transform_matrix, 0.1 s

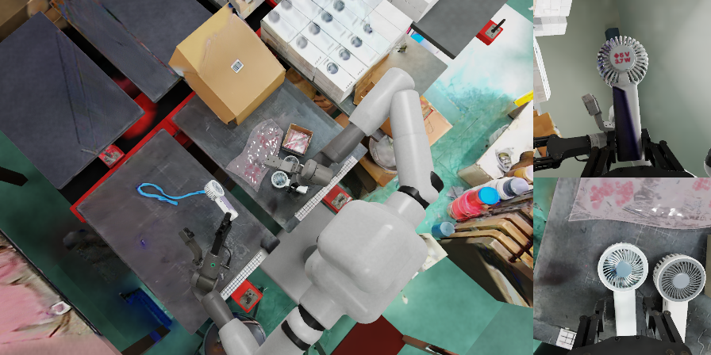R 296 -88 66, 25 10 -96, 36 -93 0, 44. L 354 148 211, 31 -85 43, -11 41 90, 28. Camera 177 160 1357, 15 -15 -98, -74 -68 0
right matrix: 0.897 0.363 0.254 0.296 0.348 -0.932 0.103 -0.088 0.274 -0.004 -0.962 0.066; gripper: 0.044
left matrix: 0.945 -0.113 0.308 0.354 0.326 0.413 -0.850 0.148 -0.031 0.904 0.427 0.211; gripper: 0.028

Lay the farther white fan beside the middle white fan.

right matrix: 0.897 0.363 0.253 0.296 0.348 -0.932 0.103 -0.088 0.273 -0.004 -0.962 0.066
left matrix: 0.938 -0.106 0.330 0.353 0.340 0.457 -0.822 0.153 -0.064 0.883 0.465 0.214; gripper: 0.016
